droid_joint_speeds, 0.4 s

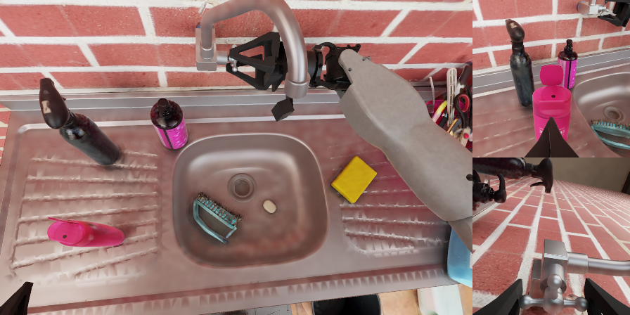R joints -42 -32 50 77 57 54 -16, 659 15 267, 7 100 4, -16 -3 99, 52. L joints -44 -1 36 -142 15 22 45, 315 330 247, 92 -34 -21, -34 -94 0, 0. Camera 349 82 662, 30 -13 -94, -10 -99 10

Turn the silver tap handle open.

[-0.17, -0.10, 0.28, -0.01, 1.10, -0.63, -0.98, 0.88, 0.00, 0.00, 0.00, 0.00, 0.00, 0.00, 0.00, 1.00]
